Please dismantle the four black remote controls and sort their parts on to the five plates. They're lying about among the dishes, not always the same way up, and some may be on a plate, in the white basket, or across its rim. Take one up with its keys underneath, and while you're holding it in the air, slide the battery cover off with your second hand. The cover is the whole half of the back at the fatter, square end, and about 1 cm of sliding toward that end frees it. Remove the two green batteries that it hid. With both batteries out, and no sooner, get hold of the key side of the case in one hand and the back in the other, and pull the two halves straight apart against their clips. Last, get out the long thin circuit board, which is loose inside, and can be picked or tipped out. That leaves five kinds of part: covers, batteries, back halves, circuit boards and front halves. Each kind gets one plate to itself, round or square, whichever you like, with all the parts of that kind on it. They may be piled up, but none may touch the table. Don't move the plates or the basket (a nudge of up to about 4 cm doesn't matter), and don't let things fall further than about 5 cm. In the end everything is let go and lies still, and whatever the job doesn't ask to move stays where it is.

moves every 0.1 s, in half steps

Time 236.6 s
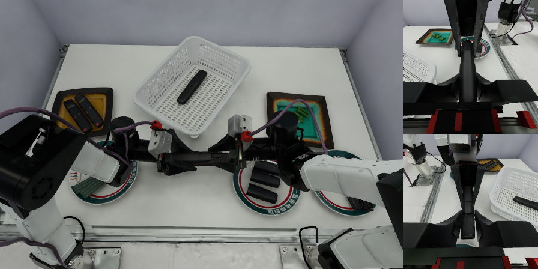C562 R507649311402518507507499600032 L499658311599507492492500400035

R503506502
R502506501
R502504501
R503504500
R503504500
hold
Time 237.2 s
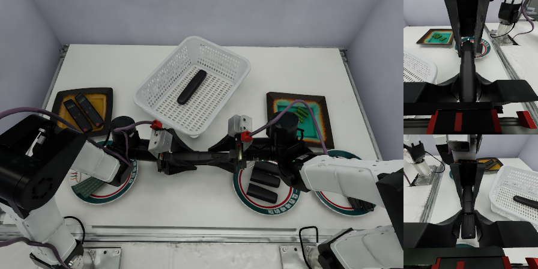C562 R508650311402518508508500600032 L500658311599507492492500400035

hold
L498502499498500499515
L498502499498500499515
L498502499498500499515
R499494502 L498504499
R496486505505498504490 L498506496
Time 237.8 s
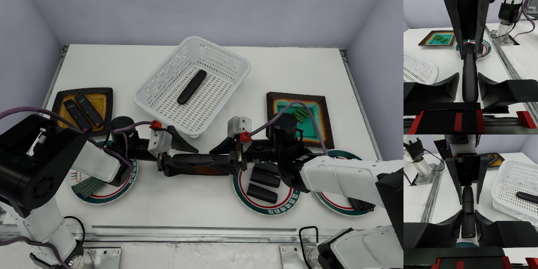C562 R508652310403521508509503600032 L500658312600506493492502400049

R496484505506498505490 L498506496
R495486503506498505490 L498504496
R495486503506498505490 L498496496
R495486503505498504490 L498488496
R496490502 L500488497
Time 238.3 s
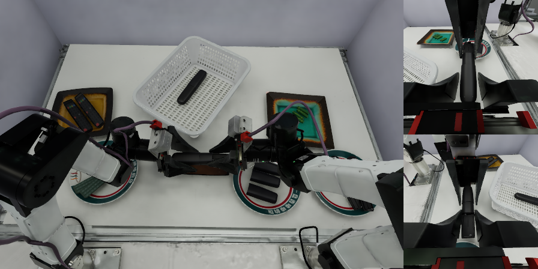C562 R508651311402520509509501600032 L500658311600506493493500400049

R497492500 L500488497
R497492500 L500488497
R497492500 L500486497
R497494500 L500486497
R497494500 L500486497
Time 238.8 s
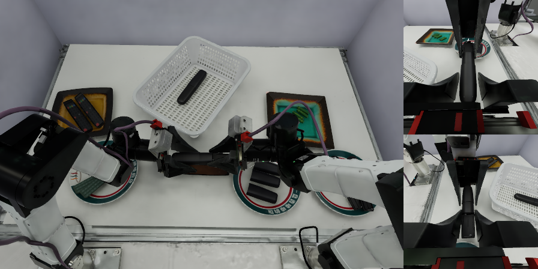C562 R508651311402519508509501600032 L500658311600506493493499400049

R497494500 L498488499
R497494500 L498492499
R499496502
R499496502
hold
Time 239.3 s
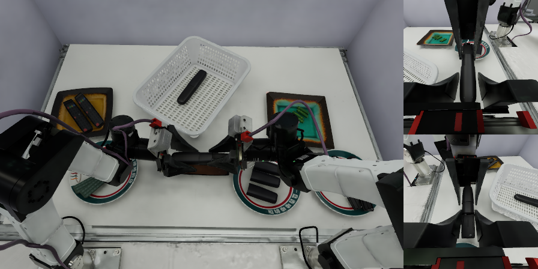C562 R508651311402519508508501600032 L500656311599506492492499400049

hold
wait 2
R507478501
R514456498
R540444498
R563446494
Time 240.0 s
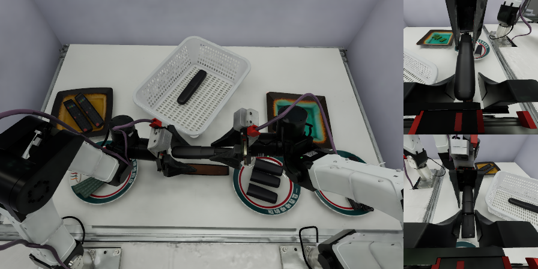C562 R511642312402516510509498600032 L500656311599506492492499400049

R559478490494498495490
R565500482491502493490
R570510476488504493490
R567512476489506494490
R576522471491518495490 L501508498502500504500
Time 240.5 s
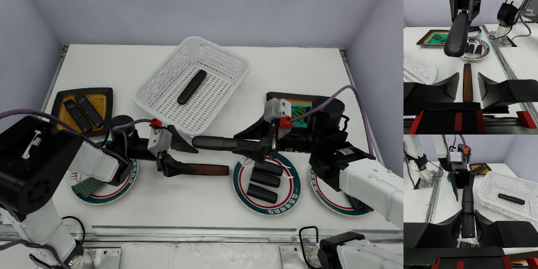C562 R524634313403516517516496599032 L500656311599506492492499400049

R577544464488526496490 L504516498501500508500
R567556464485526496490 L504518498501500508500
R572556467487532497490 L503522502501498511500
R575554473487536497490 L505528504502498514500
R567554476484534498490 L506524505503498512500
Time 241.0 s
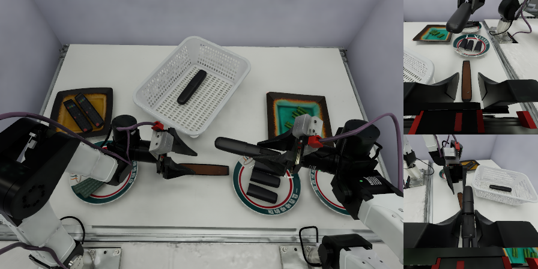C562 R538636308408515536535493593032 L499660310599511492492498400049

R570554476481536498490 L507526508503498515505
R573560476479538501490 L507530511505496517505
R567566476476536501490 L507528511503496515500
R571566472476536501490 L508534509504496518500
R569562468476534504490 L507538511504496521500
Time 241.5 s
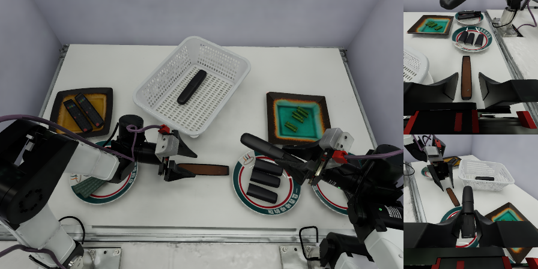C562 R552638307420514558557491581032 L499665310598520493493498400054

R559562467478530505490 L507534511504498521500
R563566466478532505490 L505524509503498515500
R560566463481530508490 L502514507503498510500
R552562467480524510490 L503508505503500505500
R557562466483528509490 L506502505
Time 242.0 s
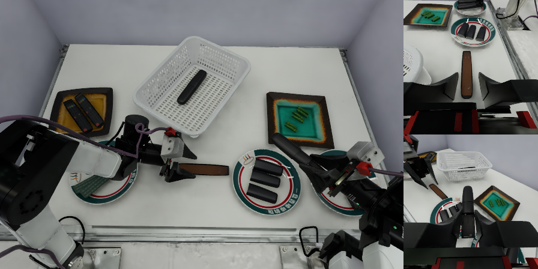C562 R568642304439516578578492563032 L499668310596526493493498400054

R553560462486526512490 L506500505
R536548467489520511490 L508498506
R544538471493522509490 L508498506
R542526472498522506490 L506498505
R537518476499518507490
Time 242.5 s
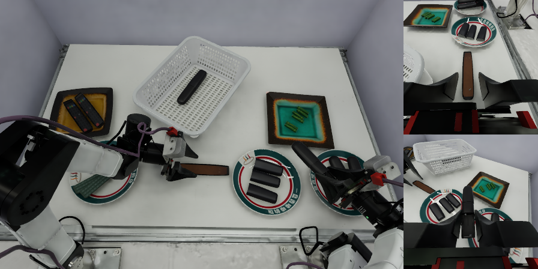C562 R582649300458521588590498544032 L500668311596527493493500400054

R540520475502524507490
R531514476505520504490
R535510479508522503490
R521502486508516503490
R512500491508512503490
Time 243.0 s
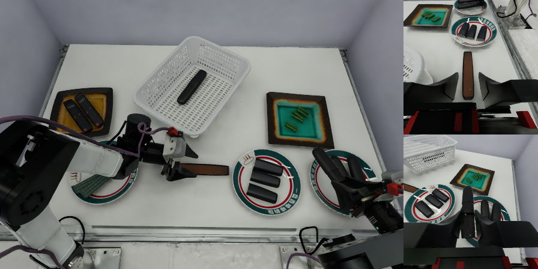C562 R592653296472522594596498529032 L500668311596527494493500400054

R508498493508510506490
R512498494507514508490
R511500493506512512490
R507498495506510512490
R505498497506510512490
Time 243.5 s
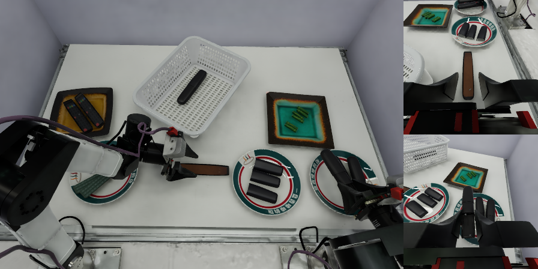C562 R597654295480521596598495522032 L500668311596527494493500400054

R504496498506510512490
R504496498506510512490
R504498498506510512490
R497498500506508515490
R492498501506504515490
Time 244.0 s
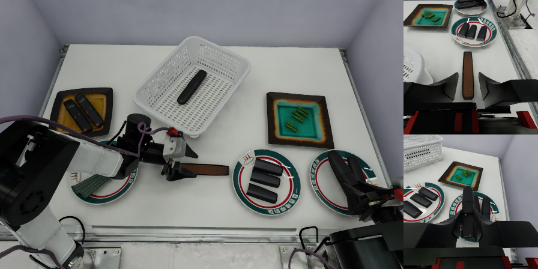C562 R600654294485521596598493517032 L500668311596527494493500400054

R486498502505504517490
R483498502505502517490
R483498502505502517490
R482500501506502518490
R482500501504502518490
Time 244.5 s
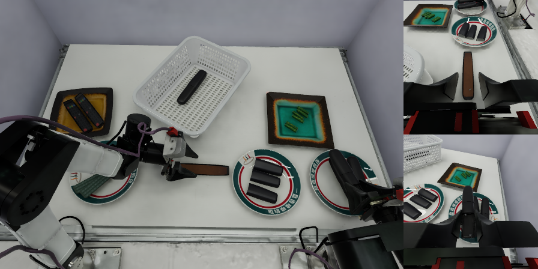C562 R601654295485520597599494516032 L500668311596527494493500400054

R483502499503502515490
R486502499501500508490
R488502499
R496502499
hold
